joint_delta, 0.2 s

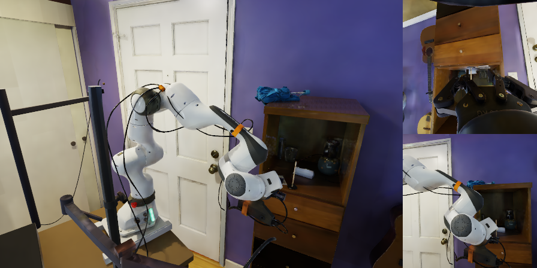R joints -81 12 10 -122 74 120 -126, 372 -498 -342, 87 10 -49, -11 99 1, 57. Camera -383 -922 184, 61 73 -31, 77 -64 0

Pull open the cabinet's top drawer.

R502643500639472458484492
